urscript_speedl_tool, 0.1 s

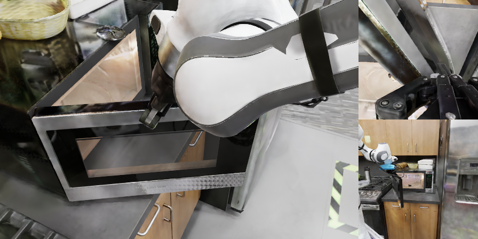R -55 413 414, -36 92 18, -39 2 -92, 0. Camera 705, 0 70 72, 100 0 0

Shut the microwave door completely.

speedl(in_tool([-0.073, -0.120, 0.031, 0.00, 0.00, 0.00]), a=5)
rq_move(255)
